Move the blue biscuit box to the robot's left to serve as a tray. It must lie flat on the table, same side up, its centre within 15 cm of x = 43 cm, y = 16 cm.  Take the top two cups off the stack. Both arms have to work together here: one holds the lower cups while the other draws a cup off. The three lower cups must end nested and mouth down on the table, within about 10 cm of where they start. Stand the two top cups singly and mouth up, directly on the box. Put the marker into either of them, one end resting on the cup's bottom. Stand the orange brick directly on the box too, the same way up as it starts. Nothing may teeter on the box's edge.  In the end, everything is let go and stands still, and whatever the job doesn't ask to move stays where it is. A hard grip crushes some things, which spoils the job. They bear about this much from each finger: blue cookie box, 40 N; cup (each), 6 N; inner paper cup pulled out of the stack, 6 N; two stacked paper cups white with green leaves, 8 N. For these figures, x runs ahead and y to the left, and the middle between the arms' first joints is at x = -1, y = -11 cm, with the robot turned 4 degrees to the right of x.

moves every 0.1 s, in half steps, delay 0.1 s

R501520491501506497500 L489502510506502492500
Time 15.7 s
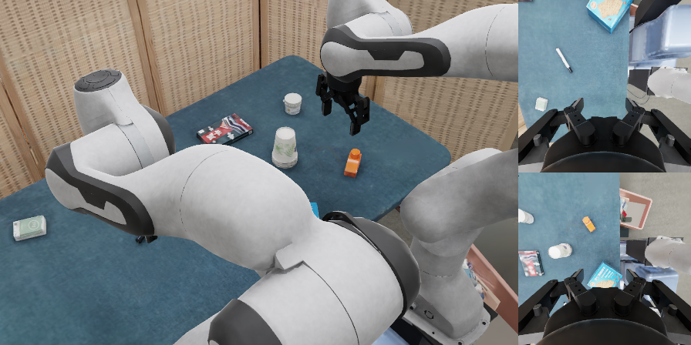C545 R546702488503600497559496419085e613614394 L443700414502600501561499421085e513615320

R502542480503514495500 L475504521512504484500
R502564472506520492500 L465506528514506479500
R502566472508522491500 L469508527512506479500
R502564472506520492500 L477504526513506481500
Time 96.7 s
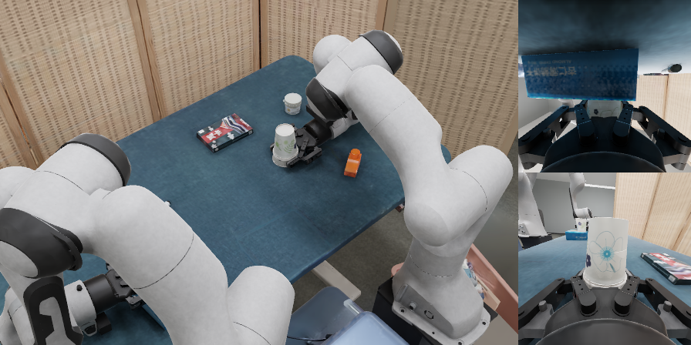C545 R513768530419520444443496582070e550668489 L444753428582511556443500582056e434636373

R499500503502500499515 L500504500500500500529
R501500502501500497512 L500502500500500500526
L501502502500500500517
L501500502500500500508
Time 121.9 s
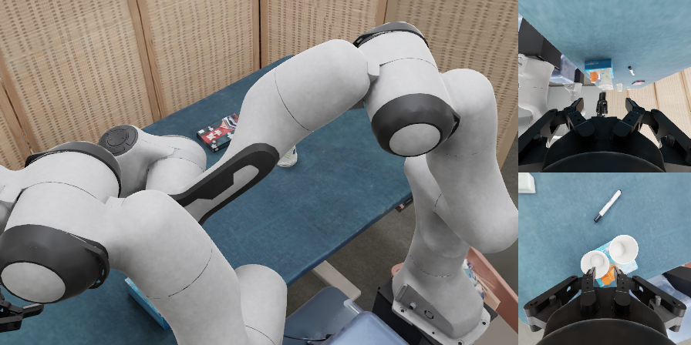C545 R442730425500599512597497526038e551619412 L394722394575542551444500583085e441625358

R470498562516534499500
R470498564516534499500
R471498566518532498500
R470496564518532498500
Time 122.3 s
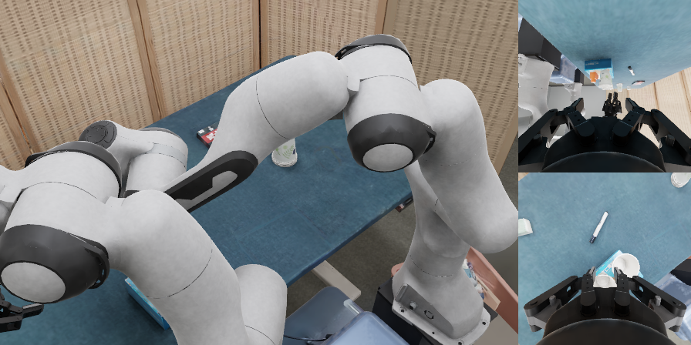C545 R436730438505597522600495501038e544625410 L394722394575542551444500583085e441625358

R470498562516532499500
R470498564516534499500
R471498566516534499500
R474506557518532498500
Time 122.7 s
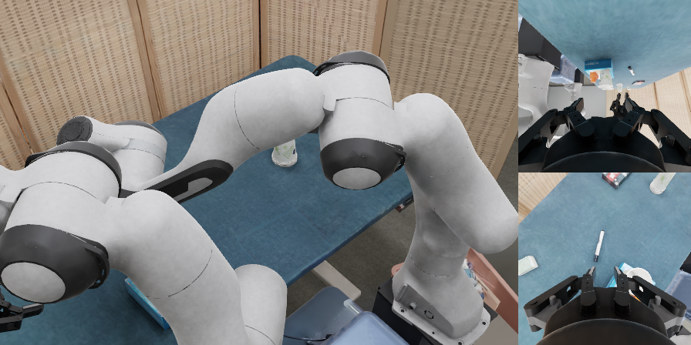C545 R430730453512594533596497473038e534634410 L394722394575542551444500583085e441625358

R475514548516532499500
R481534538512522498500
R483548533506512500500
R492554520
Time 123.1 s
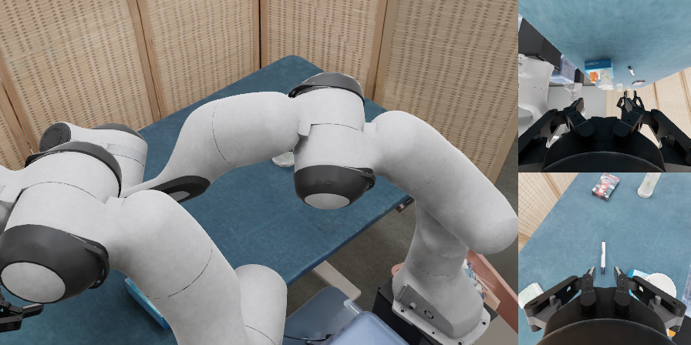C545 R426735461518590538591499458038e527642410 L394722394575542551444500583085e441625358

R496548506
R499540498
R501532502
R499526504
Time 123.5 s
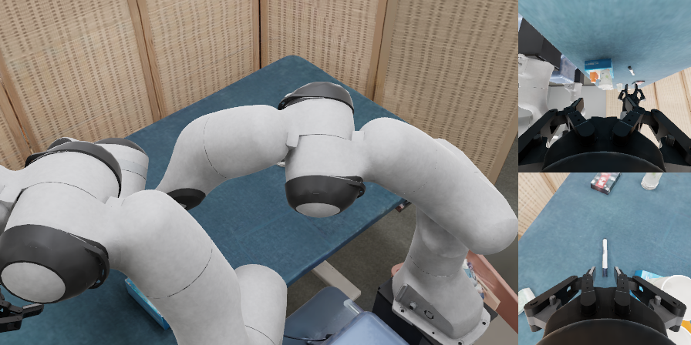C545 R425744462518590539590500457038e524647410 L394722394575542551444500583085e441625358

R499522503
R500518500
R501516502
R501516502
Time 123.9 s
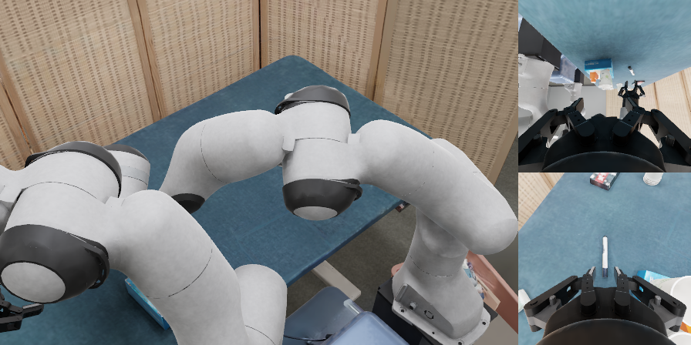C545 R425748462518590539590500457038e523649410 L394722394575542551444500583085e441625358

R499516503
R500518500
R499510503
R499504503
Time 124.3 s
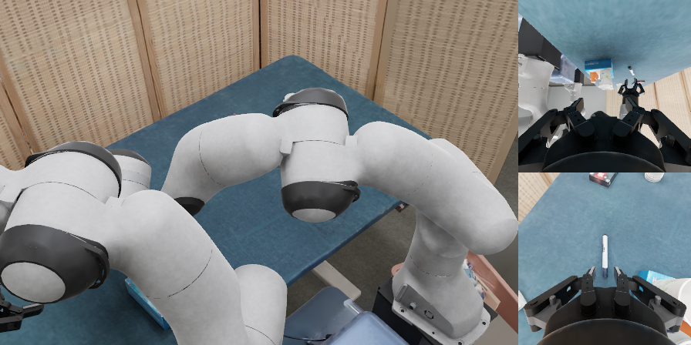C545 R425751462518590539590500457038e522650410 L394722394575542551444500583085e441625358

hold
hold
hold
hold
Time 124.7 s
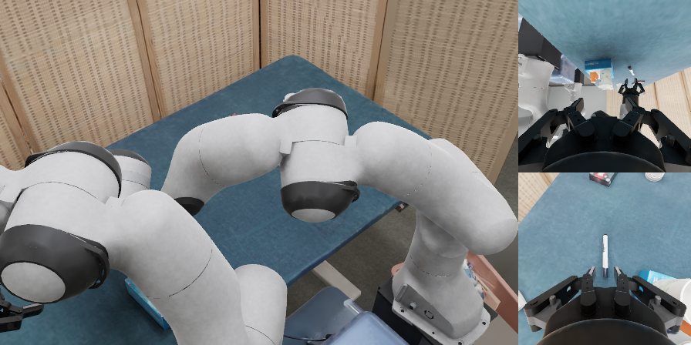C545 R425752462518590539590500457038e522650410 L394722394575542551444500583085e441625358

hold
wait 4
R504514505
R505530509
R507548517
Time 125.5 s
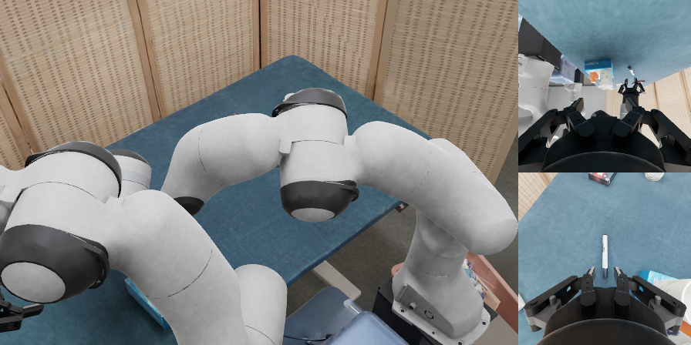C545 R426753463519590539590500457038e522651411 L394722394575542551444500583085e441625358

R506550517
R506532511
R502522508
R504520505
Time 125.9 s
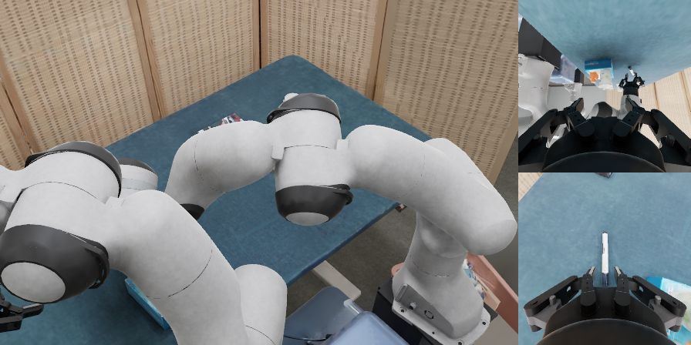C545 R427761466519590539590500457038e520654412 L394722394575542551444500583085e441625358

R505524509
R502520508
R501512504
R501510504
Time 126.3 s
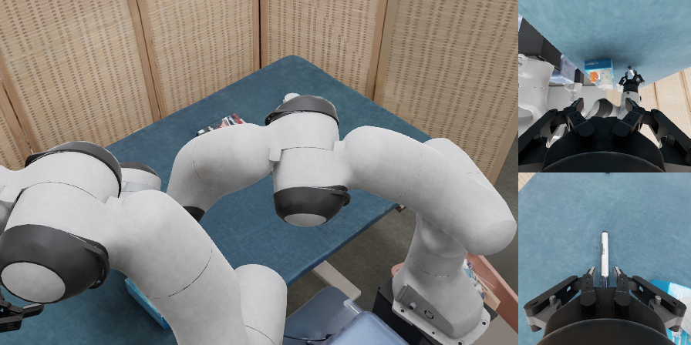C545 R428765467519590539590500457038e519655412 L394722394575542551444500583085e441625358

R502514506
R501510504
R501510502
R501510502
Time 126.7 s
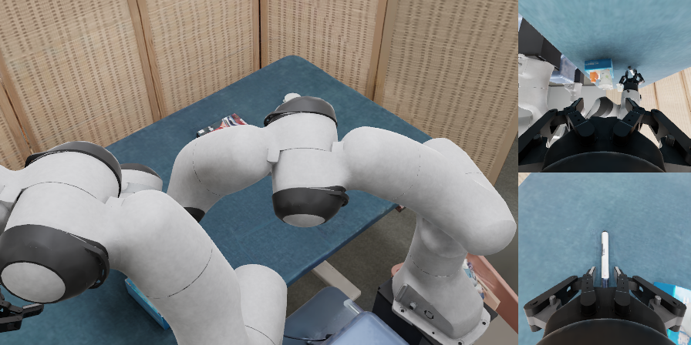C545 R428767468519590539590500457038e519656413 L394722394575542551444500583085e441625358

R501510504
R501506502
hold
R499500498498500501462
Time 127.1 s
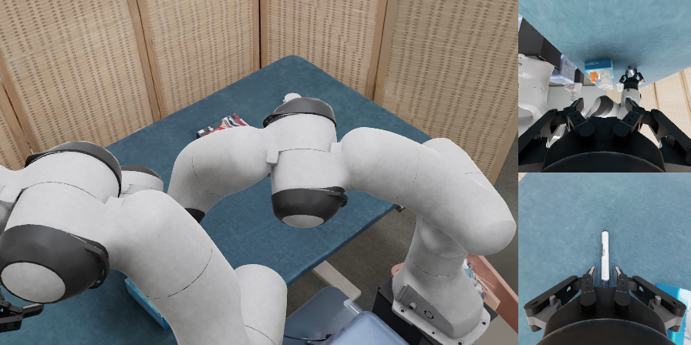C545 R429769469519590539590500457038e518657413 L394722394575542551444500583085e441625358

R500500500498500501462
R500498500498500501465
R500498500500500500474
R501500497500500500483
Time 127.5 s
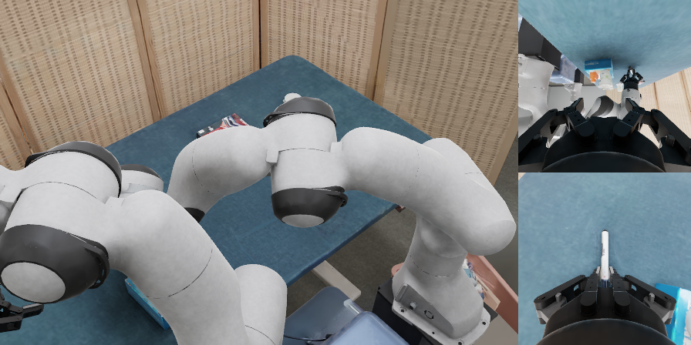C545 R428769469518590538590500457016e518657413 L394722394575542551444500583085e441625358

R502502499500500500485
R500500500500500500485
R500500500500500500485
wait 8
R500480500
R500462500
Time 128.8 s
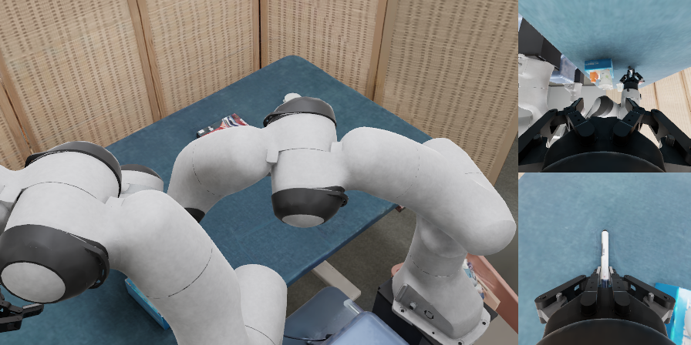C545 R428768468518591538590500457015e519656413 L394722394575542551444500583085e441625358

R504436494492496501490
R509428489484492503490
R513416483473488509490
R513406481466486511490
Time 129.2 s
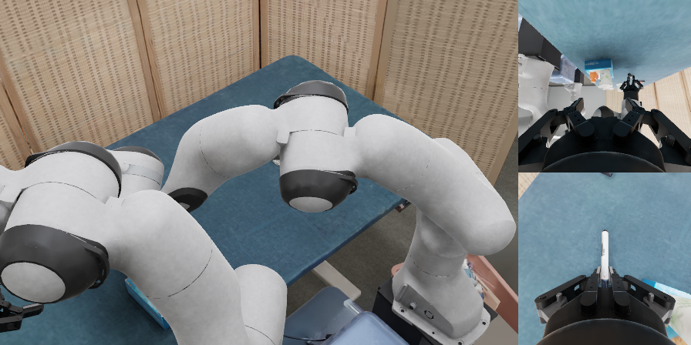C545 R429756467515594532592499461015e523647415 L394722394575542551444500583085e441625358

R514400477464484512490
R514402477465484509490
R514408472465484509490
R512408473465484509490
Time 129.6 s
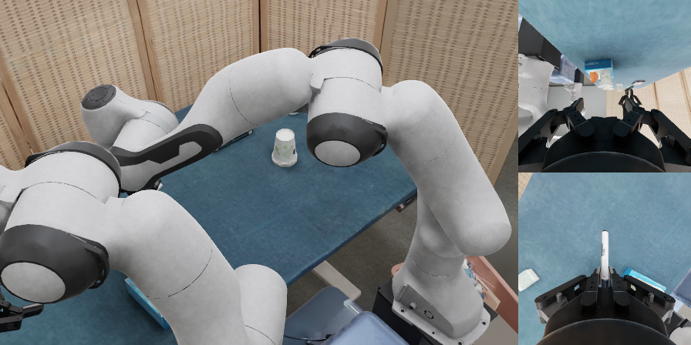C545 R431735462505600508596498472015e535631422 L394722394575542551444500583085e441625358

R517412469466484511490
R523422461466484511490
R532444443465484507490
R536456436463484503490
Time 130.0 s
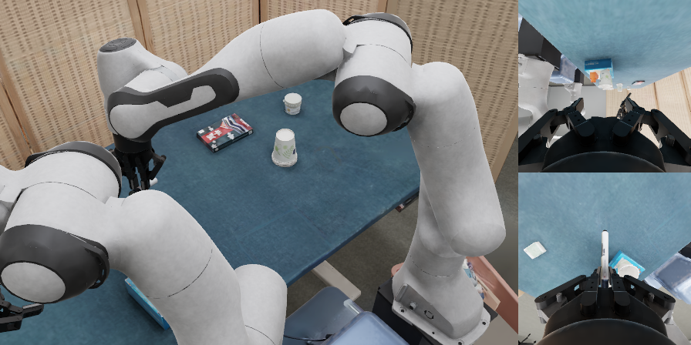C545 R435717455498599483599500483015e545622428 L394722394575542551444500583085e441625358

R535472434467484502490
R534482436472486503490
R534492443477490501490
R532492448479492500490
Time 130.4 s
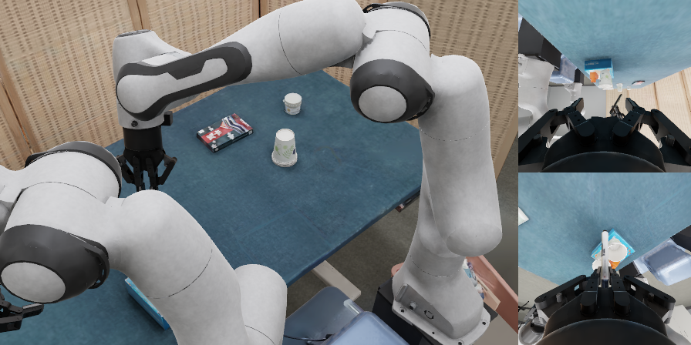C545 R442712442499592462600499494015e551618429 L394722394575542551444500583085e441625358

R528490455481492500490
R525492460484492501490
R519494469488494502490
R515496476490496501490
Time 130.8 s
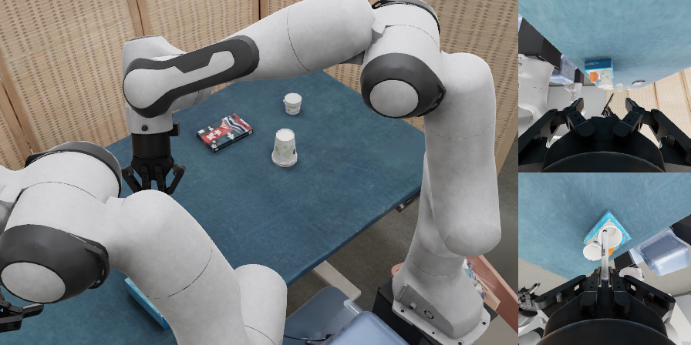C545 R448711432501586449600499500015e555616429 L394722394575542551444500583085e441625358

R513496481492496501490
R510496484494496500490
R510496484494496500490
R508496485494498500490
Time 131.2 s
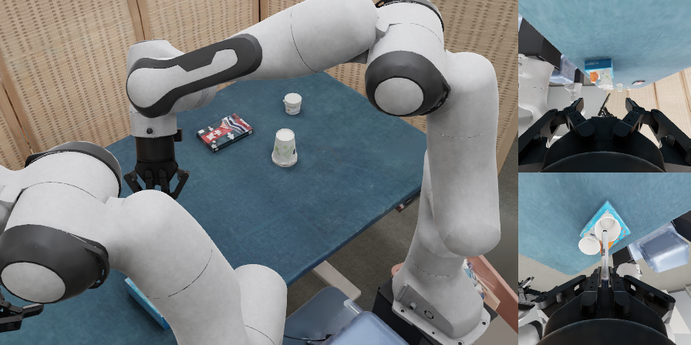C545 R449710429502584446600500502015e556616429 L394722394575542551444500583085e441625358

R509496489494498500490
R509496489
R508496487496498499490
R504496492
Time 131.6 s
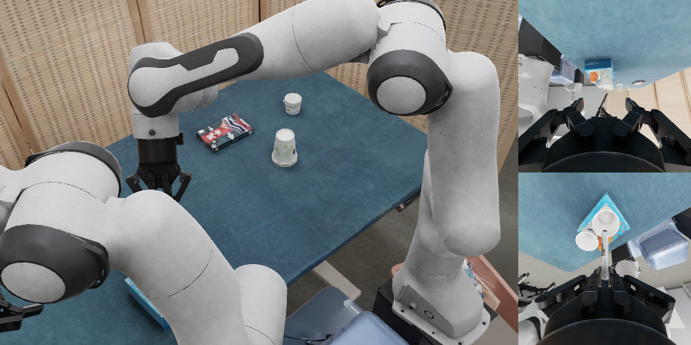C545 R451710426502582442600500503015e557616429 L394722394575542551444500583085e441625358

hold
hold
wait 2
R501518504
R501536508
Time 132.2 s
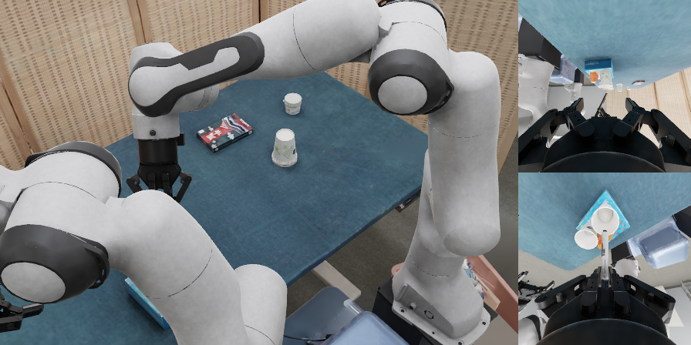C545 R451710426502581442600500504015e556616429 L394722394575542551444500583085e441625358

R499558511
R497560511
R497556509
R499548509
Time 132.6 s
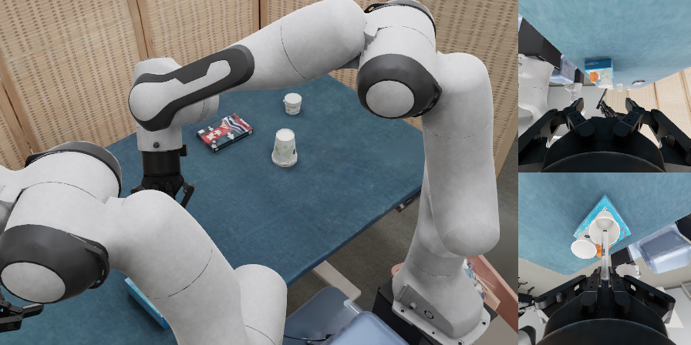C545 R452720428503581442600499504015e553618430 L394722394575542551444500583085e441625358

R498536507
R499528504
R497524505
R499524504
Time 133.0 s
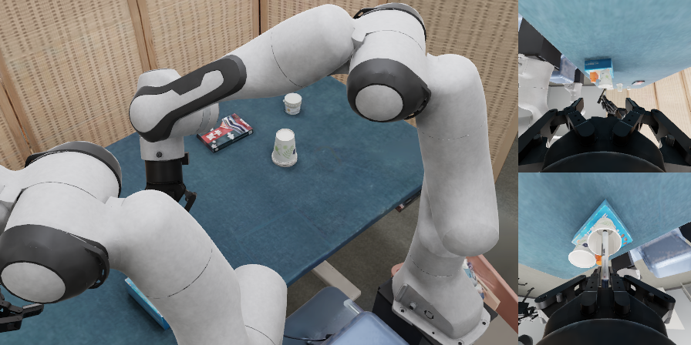C545 R452728429503581442600499504015e549620430 L394722394575542551444500583085e441625358

R499518503
R498512501
R498510501
R499512503
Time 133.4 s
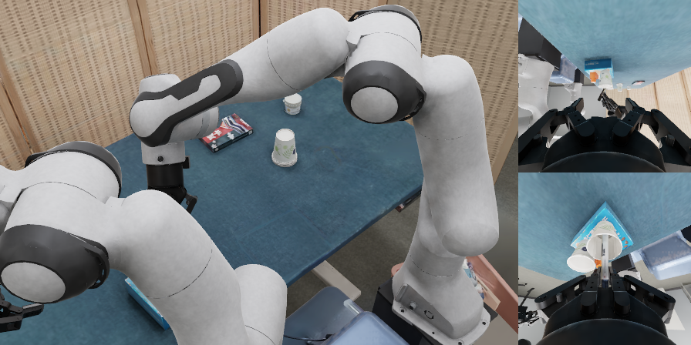C545 R452731430503581442600499504015e548621431 L394722394575542551444500583085e441625358

R499516503
R498514501
R498514501
R498508501
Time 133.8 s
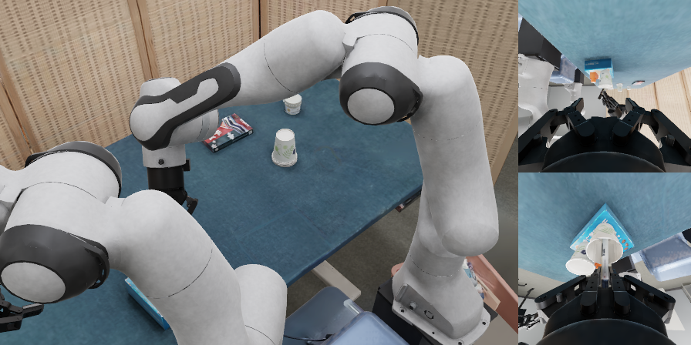C545 R452733430503581442600499504015e547621431 L394722394575542551444500583085e441625358

hold
hold
hold
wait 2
R500500500501498502517
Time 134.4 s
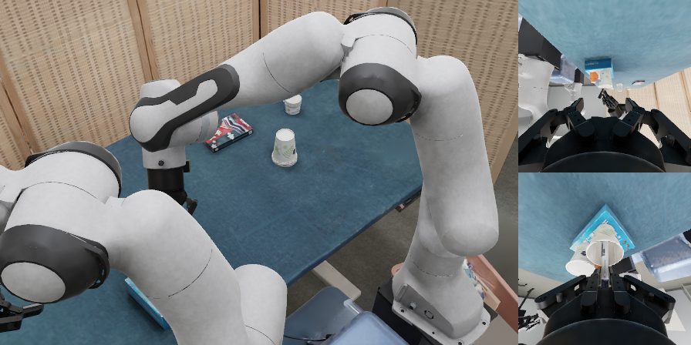C545 R451734430503581442600499504015e547622431 L394722394575542551444500583085e441625358

R500500500501498502517
R500500500500500500517
R502500499500500500509
hold
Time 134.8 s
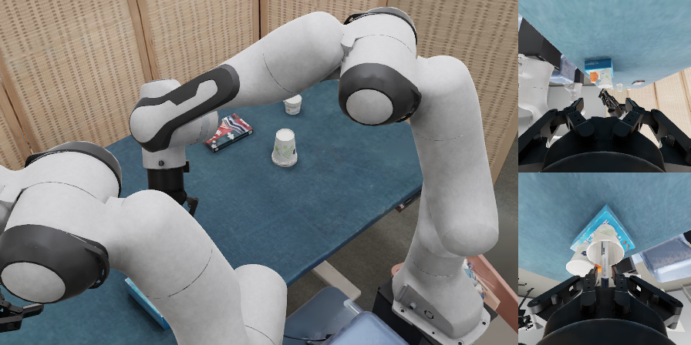C545 R451734430502581442600500504032e547622431 L394722394575542551444500583085e441625358

hold
hold
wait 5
R499488511
R498474520
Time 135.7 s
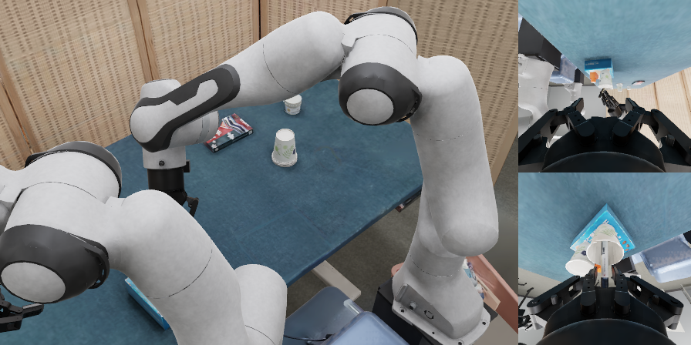C545 R451734430502581442600500504032e547621431 L394722394575542551444500583085e441625358

R499460530
R501456529
R501450535501500497540
R500444540501500497540
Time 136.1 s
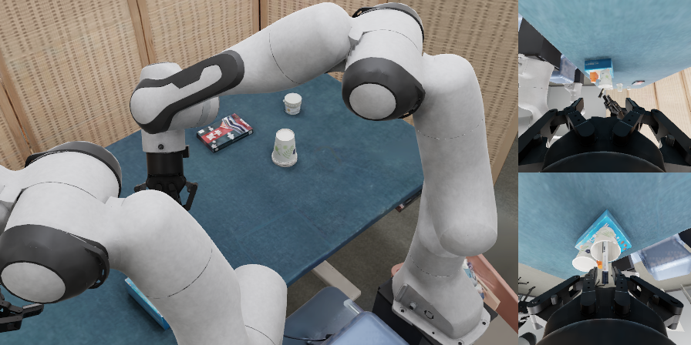C545 R451726436502581442600501504034e549620432 L394722394575542551444500583085e441625358

R499432549499500498540
R499432549499500498540
R500446540499498498533
R500462527501498497525
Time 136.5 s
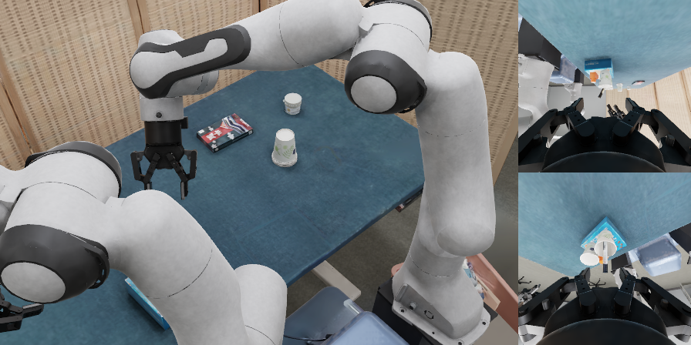C545 R450713445502581442600501504064e551619435 L394722394575542551444500583085e441625358

R499484511501500497517
R499498503499500498508
hold
hold
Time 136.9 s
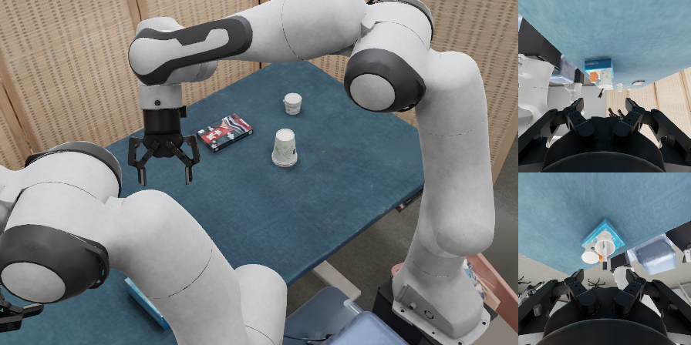C545 R451709447503581442600500504085e551619435 L394722394575542551444500583085e441625358

hold
hold
hold
hold
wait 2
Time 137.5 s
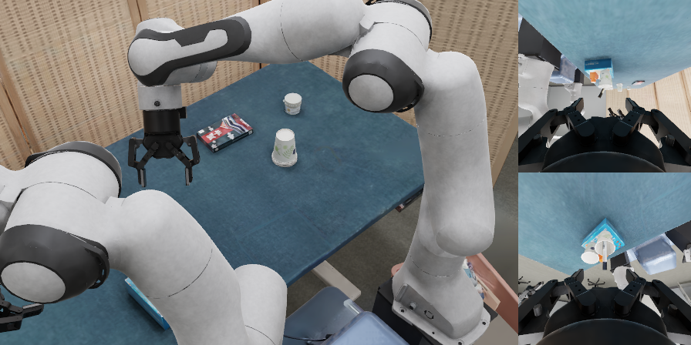C545 R450710447503581442600500504085e551619435 L394722394575542551444500583085e441625358

hold
hold
hold
hold
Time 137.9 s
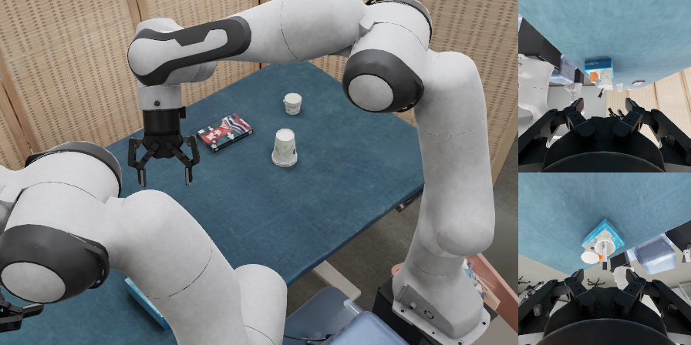C545 R450709447503581442600500504085e551619435 L394722394575542551444500583085e441625358

hold
hold
hold
hold
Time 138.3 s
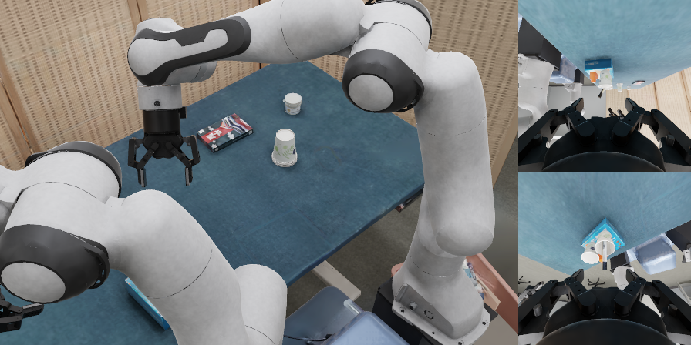C545 R450709447503581442600500504085e551619435 L394722394575542551444500583085e441625358

hold
hold
hold
hold
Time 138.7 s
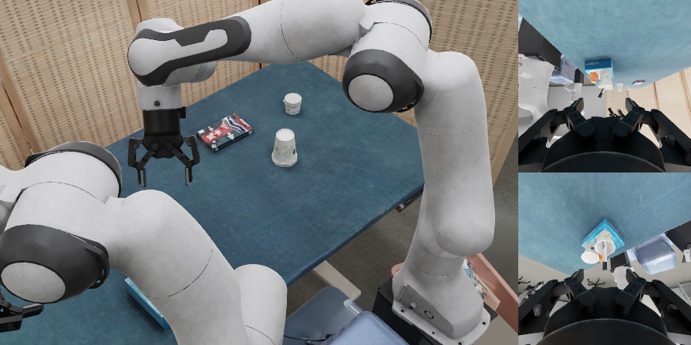C545 R450709447503581442600500504085e551619435 L394722394575542551444500583085e441625358

done
